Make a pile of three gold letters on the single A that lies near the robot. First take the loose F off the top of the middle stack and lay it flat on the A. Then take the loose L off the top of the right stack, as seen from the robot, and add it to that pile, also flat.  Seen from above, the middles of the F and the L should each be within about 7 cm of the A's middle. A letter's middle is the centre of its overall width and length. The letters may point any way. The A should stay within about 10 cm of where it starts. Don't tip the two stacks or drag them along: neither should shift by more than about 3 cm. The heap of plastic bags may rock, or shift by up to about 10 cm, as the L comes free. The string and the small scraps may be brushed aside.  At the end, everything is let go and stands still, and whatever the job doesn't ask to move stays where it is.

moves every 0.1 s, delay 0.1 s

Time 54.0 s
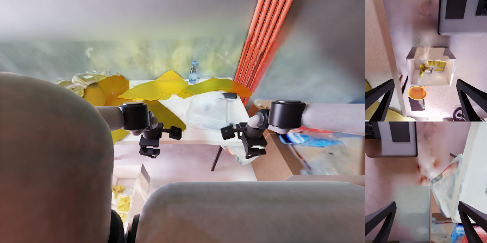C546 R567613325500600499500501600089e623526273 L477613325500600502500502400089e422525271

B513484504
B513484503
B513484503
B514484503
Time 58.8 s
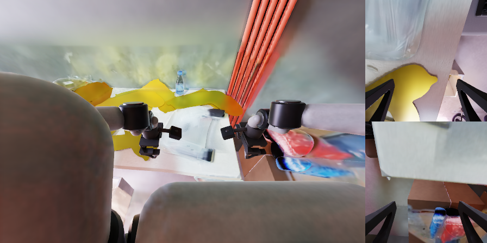C546 R559614321500600499501501600089e614527268 L469614322500600502499502400089e414526269

hold
L499497504505500500500
L498494509509500500500
L496491512514499500500
L495489515517499500500
L493488516518499500500e501485490
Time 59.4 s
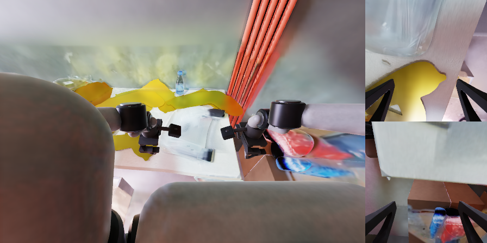C546 R559614321500600499501501600089e614527269 L468610327500598519499519402089e413525266

L492488518518499500500e502484492
L493486524518499501500
L491484532519498501500
L489488538518498501500
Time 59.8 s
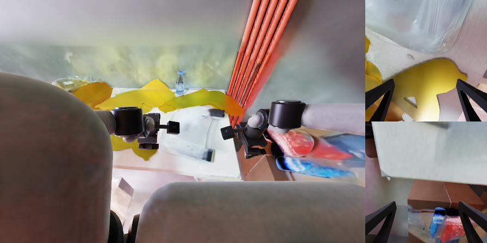C546 R559614321500600499501501600089e614527268 L467605336501590543500543410089e413522265

L486491544518497501500
L487495548515497501500e505506517
L494496550513498500500e507508522
L495493552511498500500
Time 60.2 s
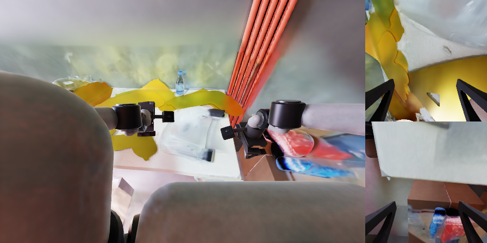C546 R559614321500600499501501600089e614527268 L460603353495579561504561421089e414525269

L496491555511499499500
L494496552510499500500
L493501550509498500500
L497500541508498500500
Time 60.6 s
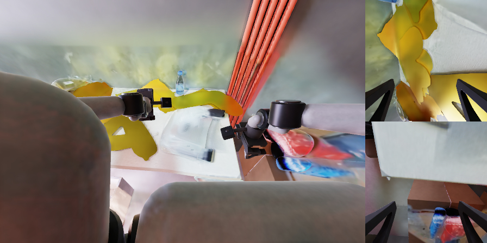C546 R559614321500600499501501600089e614527268 L456599378493568573506574433089e417531277

L498498534507499500500
L501501517503500499500
L501502507
L502502501
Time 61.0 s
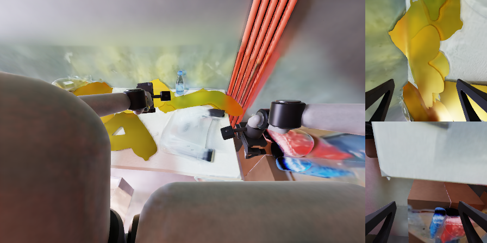C546 R559614321500600499501501600089e614527268 L455598384492565576507576436089e419534281

L503501501
L502501501
L502501501
hold
hold
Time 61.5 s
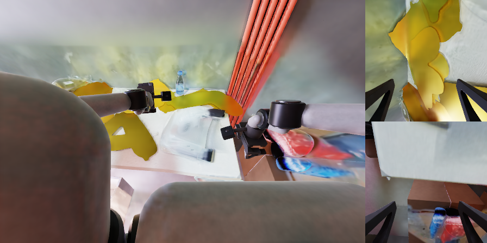C546 R559614321500600499501501600089e614527268 L456599384493565576507576436089e420536282

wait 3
L499508507505500501500
L499517514509499502500
L500530519511498502500
L503534522513498501500
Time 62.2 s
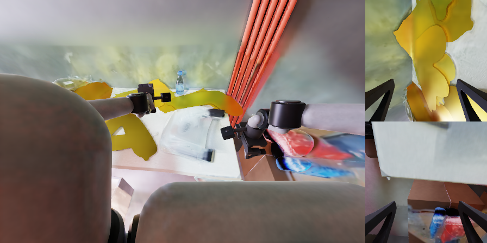C546 R559614321500600499501501600089e614527268 L454605391489552584506585448089e423545285

L503534524514499501500
L503535522514499501500
L503530519510499501500
L504524516506500501500e519537503
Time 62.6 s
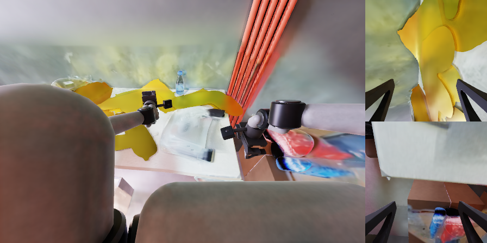C546 R559614321500600499501501600089e614527268 L454616399486538591505593462089e429558288

L504514515e514528501
L501513512
L501511505
L501504501
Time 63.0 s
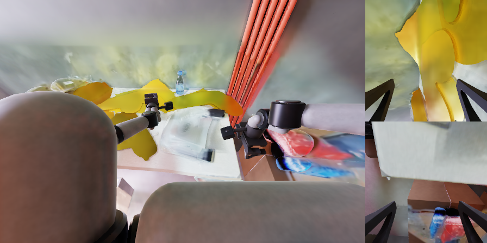C546 R559614321500600499501501600089e614527268 L454620405486534593505594466089e433566290

hold
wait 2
L501502504
L500504508
L501505511
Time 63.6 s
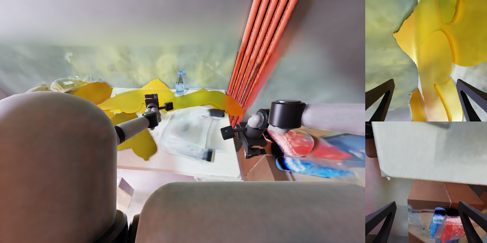C546 R559614321500600499501501600089e614527268 L454620406486534593505594466089e435567291

L502505511
L502502512e510511502
L501502512e509511502
L501502509
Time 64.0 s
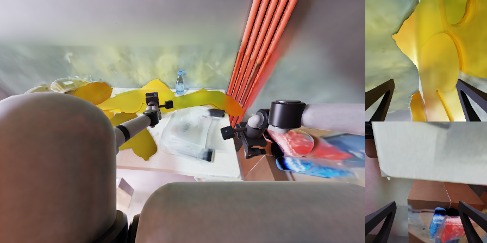C546 R559614321500600499501501600089e614527268 L453620412486533593504594467089e439570293

L502505507
L501500508
L501497508
L500497511
